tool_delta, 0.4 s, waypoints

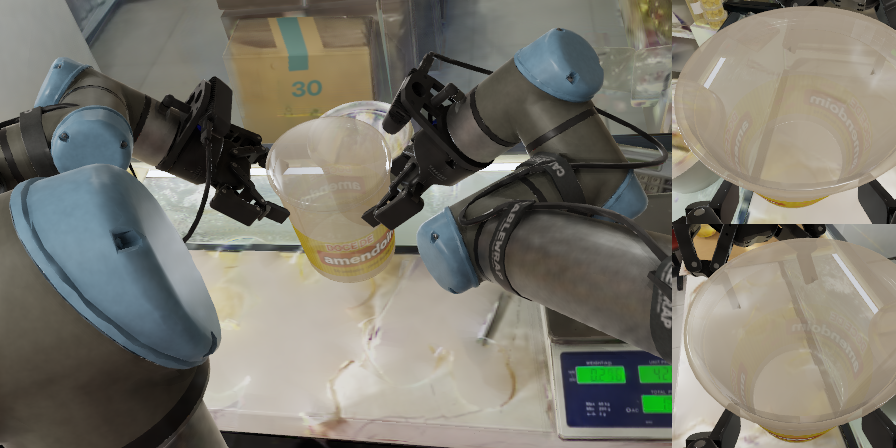R -46 619 625, -66 70 27, 38 0 93, 88. L -171 623 654, 70 71 5, 7 1 -100, 88. Camera 841, -12 72 68, 99 16 0

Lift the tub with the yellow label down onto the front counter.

R482491519501500500500 L480507519499500500499
